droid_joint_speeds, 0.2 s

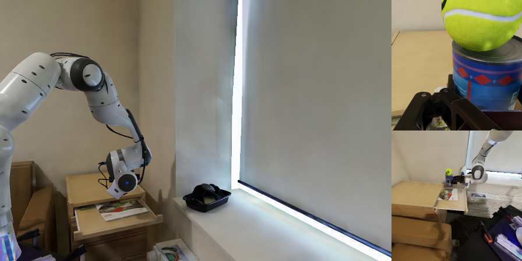R joints -13 40 6 -121 123 117 12, 660 100 131, 71 67 -21, 69 -72 1, 74. Camera -381 -818 529, 89 44 -12, 44 -90 1

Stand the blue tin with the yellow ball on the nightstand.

[0.17, 0.16, 0.07, 0.26, -0.03, 0.13, 0.06, 0.63]
